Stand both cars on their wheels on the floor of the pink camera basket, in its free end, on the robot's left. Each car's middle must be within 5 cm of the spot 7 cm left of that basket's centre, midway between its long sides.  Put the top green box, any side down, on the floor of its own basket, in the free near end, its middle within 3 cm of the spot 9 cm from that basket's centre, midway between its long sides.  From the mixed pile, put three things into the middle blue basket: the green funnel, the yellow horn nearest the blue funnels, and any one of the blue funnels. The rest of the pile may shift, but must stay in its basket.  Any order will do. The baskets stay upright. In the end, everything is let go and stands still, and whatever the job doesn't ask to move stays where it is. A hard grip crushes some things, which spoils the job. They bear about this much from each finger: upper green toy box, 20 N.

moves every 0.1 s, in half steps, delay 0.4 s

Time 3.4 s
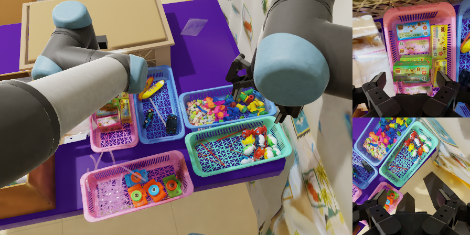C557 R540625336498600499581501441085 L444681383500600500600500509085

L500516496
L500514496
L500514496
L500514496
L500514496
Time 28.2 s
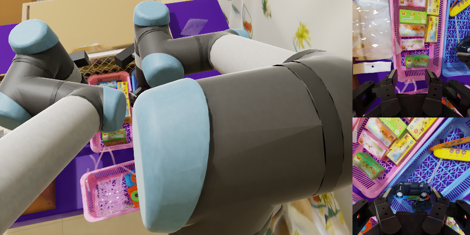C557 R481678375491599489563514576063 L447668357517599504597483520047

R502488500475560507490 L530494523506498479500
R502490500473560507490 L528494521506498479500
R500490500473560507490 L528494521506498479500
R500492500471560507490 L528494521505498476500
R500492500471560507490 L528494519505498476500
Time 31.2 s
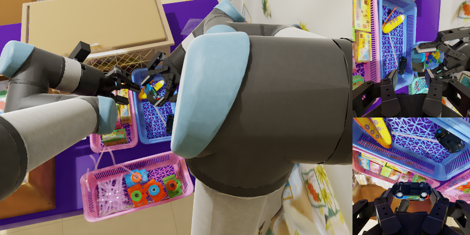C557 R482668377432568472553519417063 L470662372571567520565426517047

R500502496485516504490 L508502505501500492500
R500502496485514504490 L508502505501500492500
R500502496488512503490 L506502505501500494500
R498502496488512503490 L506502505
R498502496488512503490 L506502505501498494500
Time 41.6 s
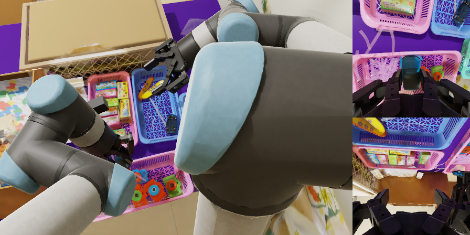C557 R482653377421557478527500404077 L465675327524597500592478532029

L484512484499502510490
L491508491
L495508493
L497506494
L496506496
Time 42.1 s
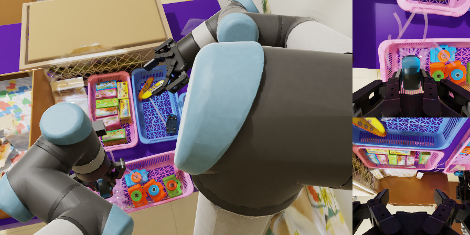C557 R482653377421557478527500404077 L455680316502600501596498529029

L498504496
L498504498
hold
hold
hold
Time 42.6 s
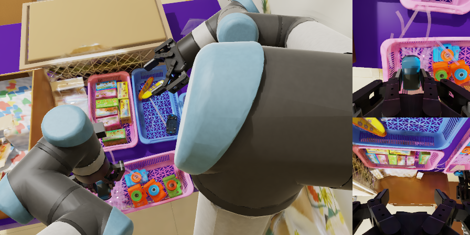C557 R482653377421557478527500404077 L454681316500600500596500529029

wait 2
L502506502
L502514500
L502522500
L502528498
L502530498
L502530498
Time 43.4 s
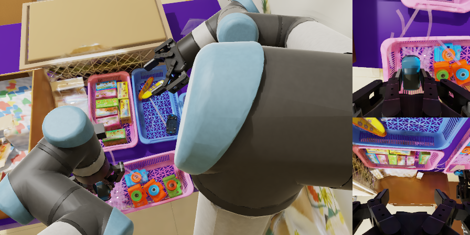C557 R482653377421557478527500404077 L454682315500600500596500528029

L502528498
L502520498
L502520498
L502518500
L500518500
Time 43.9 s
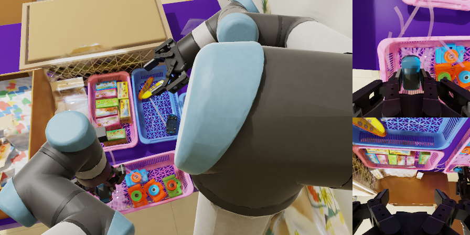C557 R482653377421557478527500404077 L455686315500600500596500529029

L500518500
L500516500
L500516500
L500514500
L500512498
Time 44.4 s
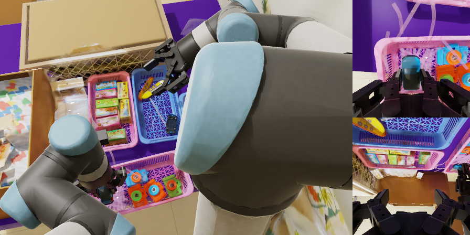C557 R482653377421557478527500404077 L455689315500600500596500529029

L500512498
L500510498
L500510500
L500508500
L502508500
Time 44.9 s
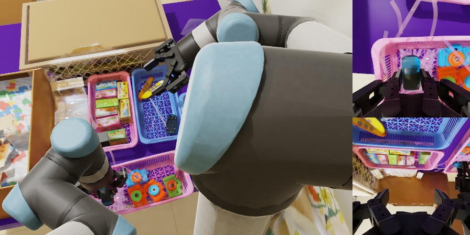C557 R482653377421557478527500404077 L455691315500600500596500528029

L502508500
L500508500
L500508500
L500508498
L500508498
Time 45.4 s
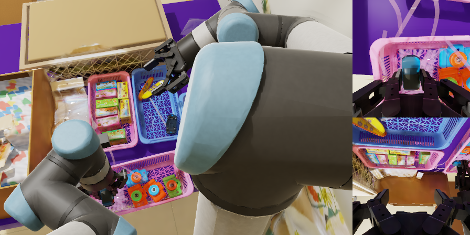C557 R482653377421557478527500404077 L455692315500600500596500529029

L500508498
L500506500
L502504500
hold
hold
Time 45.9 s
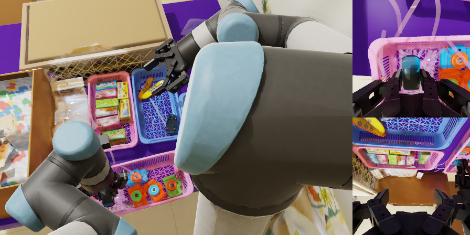C557 R482653377421557478527500404077 L455694315500600500596500529029

hold
hold
L500500500500500500514
L500500500500500500507
L500500500500500500507
L500500500500500500507
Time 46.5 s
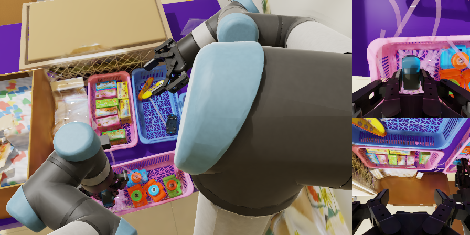C557 R482653377421557478527500404077 L455694315500600500596500529029

L500500500500500500506
hold
hold
hold
hold
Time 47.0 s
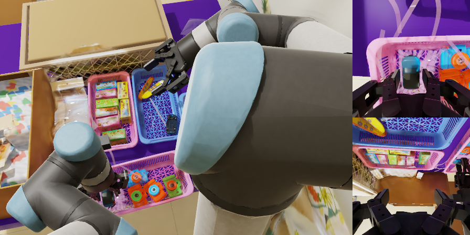C557 R482653377421557478527500404077 L455694315500600500596500529038

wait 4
L500460500
L500420500
L500382500
L502356502
L502380502
L500414500
L500448500
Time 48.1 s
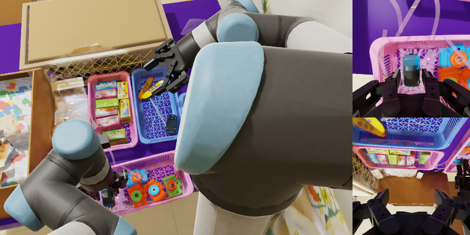C557 R482653377421557478527500404077 L455691315500600499596500529037

L500470502
L502484502
L502490504
L502492502
L502496502
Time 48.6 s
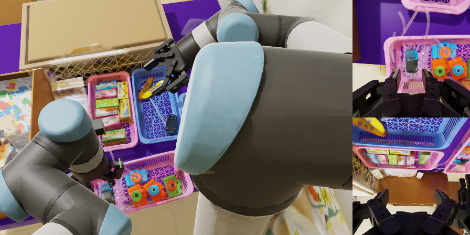C557 R482653377421557478527500404077 L455676315500600499596501529037

hold
hold
hold
hold
R500506496498500496500
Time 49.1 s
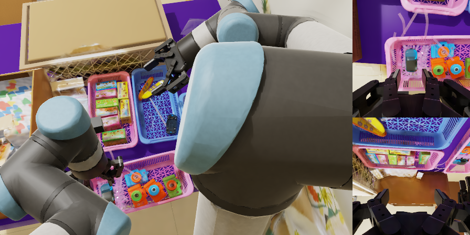C557 R482653377421557478527500404077 L455674315500600500596500529037

R500526484496498485500
R499552468493496469500
R503582454489494449500
R508608447490496428500
R520624448493502413500
R531626457501512401500
R539620470511522397500
R546602487523530398500
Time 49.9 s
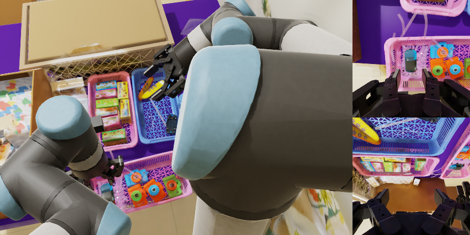C557 R482659374429565475529494404077 L455674315500600500596500529037

R548578503532536405500
R545554513537538417500
R538532518537536434500
R529518515531530453500
R517508510521520470500
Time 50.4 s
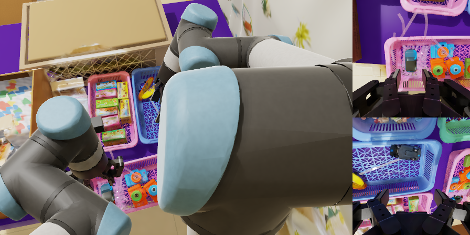C557 R486677368467592479516483403077 L455674315500600500596500529037

R510504505514512483500
R504502502507506491500
hold
hold
hold
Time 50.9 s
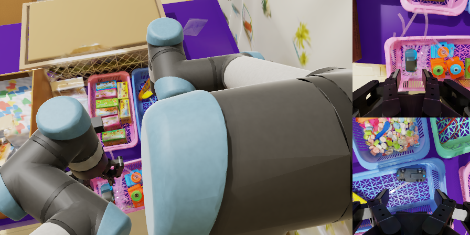C557 R492682371497600498497498400077 L455674315500600500596500529037

hold
hold
hold
hold
R504508498
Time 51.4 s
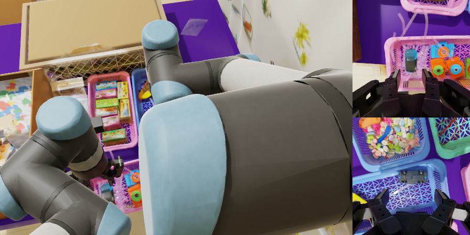C557 R492682371501600500494500400077 L455674315500600500596500529037

R506516499
R510522499
R514528501
R514528501500502502500
R516528502
R514528501
R512526501
R508526503
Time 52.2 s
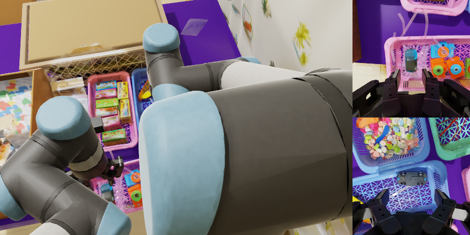C557 R493684371501600500495500400077 L455674315500600500596500529037

R506524503
R504522502
R504520502
R504518500
R502516500
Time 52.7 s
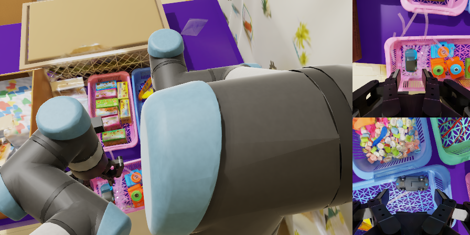C557 R494688371500600500494500400077 L455674315500600500596500529037

R502514500
R502514502
R502512502
R502512502
R502512500
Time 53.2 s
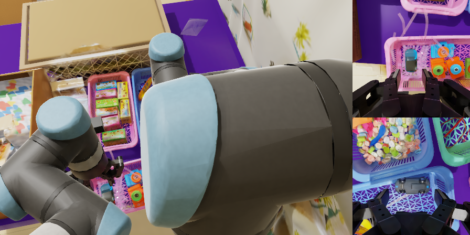C557 R495691371500600500494500400077 L455674315500600500596500529037

R502510500
R502510500
R502510500
R502510502
R502512502
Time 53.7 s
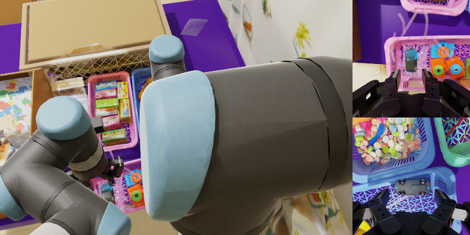C557 R495692371500600500494500400077 L455674315500600500596500529037

R502512502
R502512500
R502508500
R502506500
R502504500
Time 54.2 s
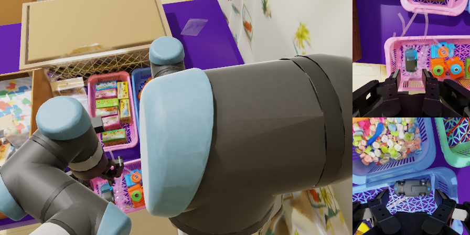C557 R495694371500600500494500400077 L455674315500600500596500529037

R502504500
R502504500
hold
hold
hold
R500500500500500500471
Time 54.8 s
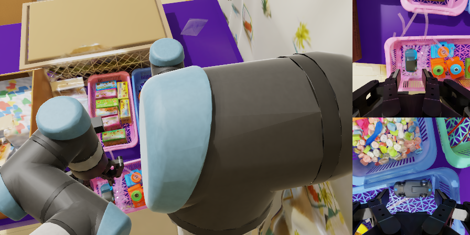C557 R495695371500600500494500400077 L455674315500600500596500529037

R500498500500500500471
R500498500500500500471
hold
R500498500500500500478
R500498500500500500485
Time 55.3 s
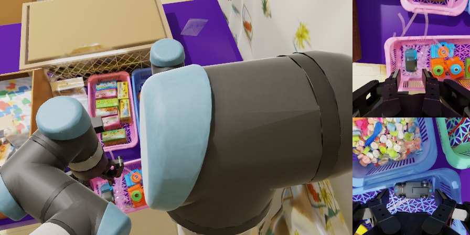C557 R495695371500600500494500400077 L455674315500600500596500529037

R500498500500500500485
R500498500500500500485
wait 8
R490498501
R468496497
R458494494
R460496494
R470498495
R482502496
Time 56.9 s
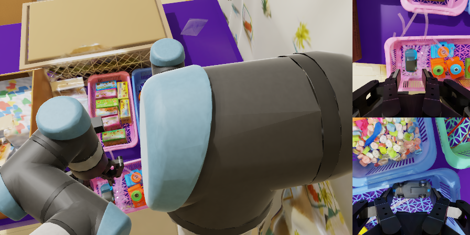C557 R495695371500600500494500400063 L455674315500600500596500529037

R490502497
R494504497
R496504498
R498504498
hold
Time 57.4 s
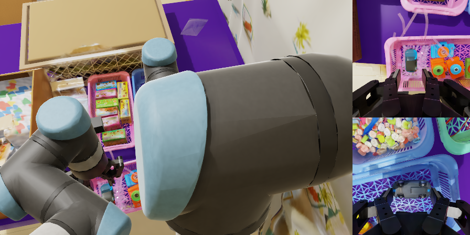C557 R490694370500600501494500400063 L455674315500600500596500529037

hold
hold
hold
R502498500500500500514
R502498500500500500511
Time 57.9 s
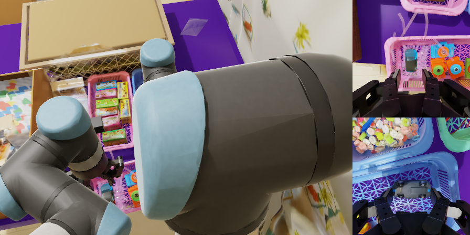C557 R489694370500600500494500400063 L455674315500600500596500529037

R502498500500500500511
R502498500500500500511
R502498502500502500511
R500498502
hold
hold
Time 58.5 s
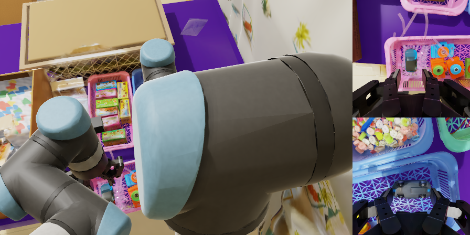C557 R489694370500600500494500400069 L455674315500600500596500529037

hold
hold
hold
hold
hold
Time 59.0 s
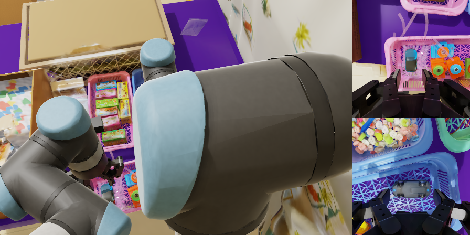C557 R490694370500600500493500400074 L455674315500600500596500529037

R502476496
R503452494
R507430487
R510416479
R510432481500454500500
R507452487500408500500
R505472492500366500500
R502486496500340500500
R502494498500326500500
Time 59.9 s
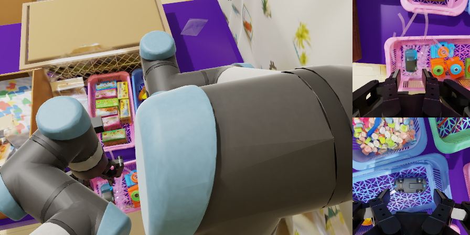C557 R490687369500600500494500400074 L455674315500600500596500529037

R502498498500318500500
R502500500500314500500
R502500500500310500500
R502500500500350500500
R502500500500390500500
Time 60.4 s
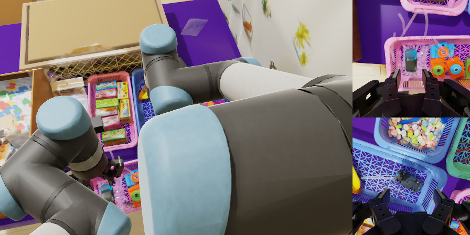C557 R491682367500600500556500417074 L455674315500600500596500529037

R500500500500430500500
R500502500500462500500
R500502500500482500500
R500502500500492500500
hold
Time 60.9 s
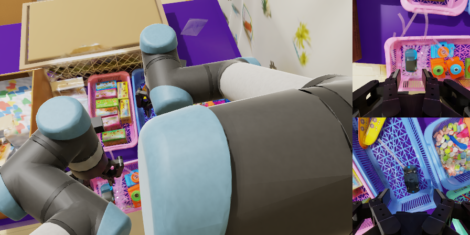C557 R491682367500600500598500482074 L455674315500600500596500529037

hold
hold
hold
R500510502500502500471
R500516502500502500471
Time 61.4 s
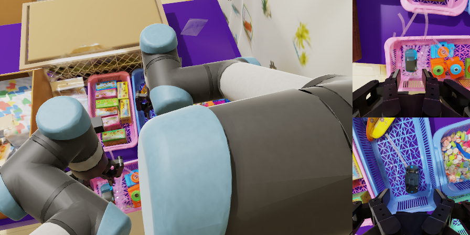C557 R491682367500600500600500494074 L455674315500600500596500529037

R500524504500500500471
R500530504
R500532504500500500478
R500532504500500500492
R500530504
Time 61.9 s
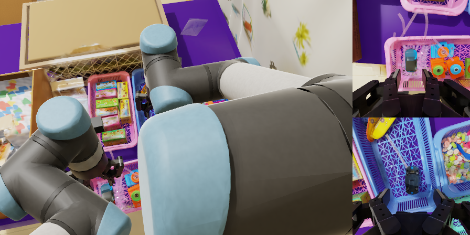C557 R491683368500600500600500494071 L455674315500600500596500529037

R500528502
R500526500
R500524498
R500522498
R500520498
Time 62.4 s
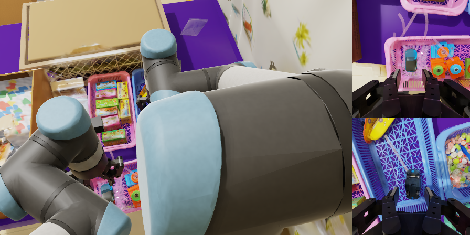C557 R490687369500600501600500494045 L455674315500600500596500529037

R500520496
R500518496
R500516496
R500514496
R500514496
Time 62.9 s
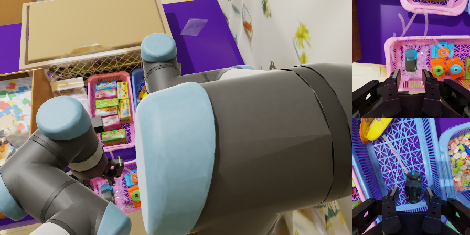C557 R490690369500600501600500494045 L455674315500600500596500529037

R500514496
R500512496
R500512496
R500512496
R500512496
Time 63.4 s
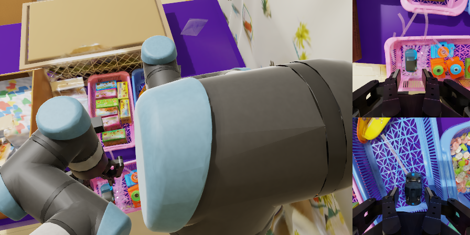C557 R490691370500600501600500494045 L455674315500600500596500529037

R500512496
R500512496
R500512496
R500512496
R500510496
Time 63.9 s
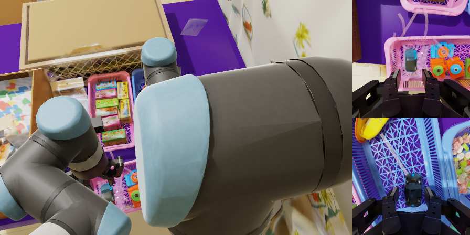C557 R490693370500600501600500494045 L455674315500600500596500529037

R500508496
R500506496
R500504496
R500504496
R500502496
